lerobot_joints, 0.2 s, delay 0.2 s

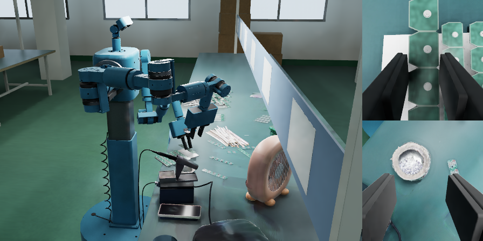R joints 4 60 -2 -78 113 87 -83, 430 -260 239, -21 26 -94, 76 64 1, 38. L joints -95 -106 158 -114 10 102 -14, 372 6 54, 31 -38 -87, -76 -65 1, 23. Camera 522 -1774 862, -10 93 -34, 99 11 0
{"right_j1.pos": 3.5, "right_j2.pos": 59.8, "right_j3.pos": -2.3, "right_j4.pos": -78.1, "right_j5.pos": 112.8, "right_j6.pos": 87.2, "right_j7.pos": -83.0, "right_grip.pos": 53, "left_j1.pos": -95.3, "left_j2.pos": -106.2, "left_j3.pos": 158.1, "left_j4.pos": -113.6, "left_j5.pos": 10.2, "left_j6.pos": 102.2, "left_j7.pos": -14.5, "left_grip.pos": 32}

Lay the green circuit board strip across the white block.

{"right_j1.pos": 3.5, "right_j2.pos": 59.8, "right_j3.pos": -2.3, "right_j4.pos": -78.1, "right_j5.pos": 112.8, "right_j6.pos": 87.2, "right_j7.pos": -83.0, "right_grip.pos": 53, "left_j1.pos": -93.2, "left_j2.pos": -104.3, "left_j3.pos": 158.0, "left_j4.pos": -111.6, "left_j5.pos": 10.8, "left_j6.pos": 98.5, "left_j7.pos": -14.3, "left_grip.pos": 25}
